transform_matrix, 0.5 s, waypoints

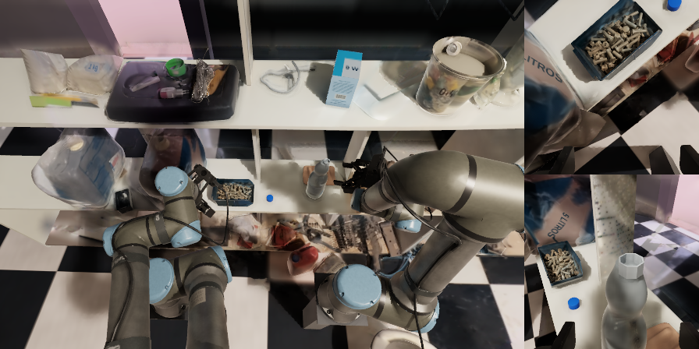R 426 -298 231, 43 80 -42, 88 -47 0, 87. L 273 203 259, 29 -3 -96, -61 -78 -16, 88. Camera -167 -36 1149, 53 3 -84, 3 -100 -1
right matrix: 0.201 0.882 0.426 0.426 0.368 -0.471 0.802 -0.298 0.908 -0.005 -0.419 0.231; gripper: 0.087
left matrix: 0.739 -0.608 0.289 0.273 -0.628 -0.778 -0.031 0.203 0.243 -0.159 -0.957 0.259; gripper: 0.088

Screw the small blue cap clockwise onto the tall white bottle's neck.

left matrix: 0.648 -0.698 0.304 0.242 -0.727 -0.686 -0.025 0.158 0.226 -0.205 -0.952 0.205
